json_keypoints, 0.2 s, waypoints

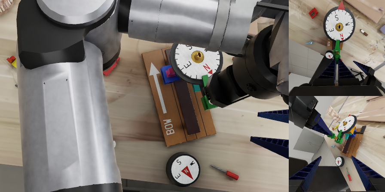R 208 -79 193, 14 89 -44, 57 -43 -70, 102. L 255 8 217, -3 4 -100, 47 -88 -5, 9. Camera 126 220 847, 17 -10 -98, 9 -99 12
{"right": {"points": [191.1, -185.0, 245.8, 173.1, -52.0, 235.9, 242.3, -105.1, 150.3]}, "left": {"points": [258.2, 2.7, 336.4, 261.8, -4.7, 215.8, 248.4, 20.7, 217.3]}}

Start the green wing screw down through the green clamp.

{"right": {"points": [191.1, -185.0, 245.8, 172.7, -51.7, 236.3, 242.6, -105.3, 149.9]}, "left": {"points": [259.6, 5.3, 331.1, 259.8, -2.1, 210.6, 248.0, 20.7, 212.0]}}
